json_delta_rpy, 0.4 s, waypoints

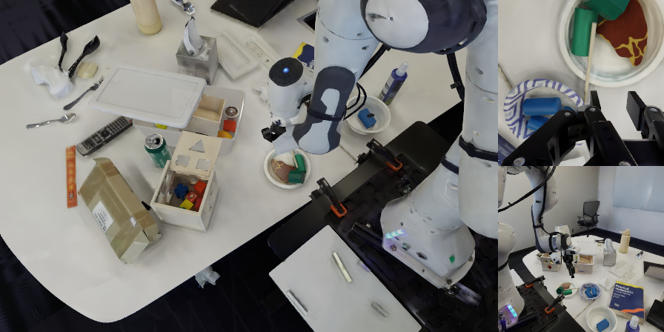R 400 40 117, 3 -17 -99, 37 92 -14, 33. Camera 60 470 978, 35 -30 -89, -63 -78 1

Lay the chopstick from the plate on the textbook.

{"arm": {"position": {"x": -13.5, "y": -20.0, "z": -16.8}, "rotation": {"roll": -0.1, "pitch": -1.0, "yaw": -5.6}, "grip": 0.33}}
